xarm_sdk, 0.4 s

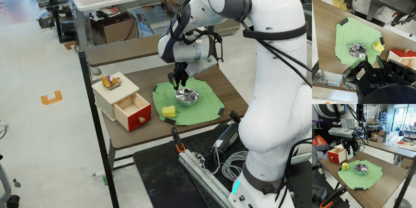R 530 51 135, 9 5 -99, -35 94 2, 38. Camera -466 493 1044, 69 -23 -68, -32 -95 0
arm.set_servo_cartesian([530.2, 50.8, 134.6, 179.1, 5.9, -159.6])
arm.set_gripper_position(367)

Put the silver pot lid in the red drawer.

arm.set_servo_cartesian([559.1, 14.4, 126.0, 179.9, 3.0, -158.6])
arm.set_gripper_position(369)
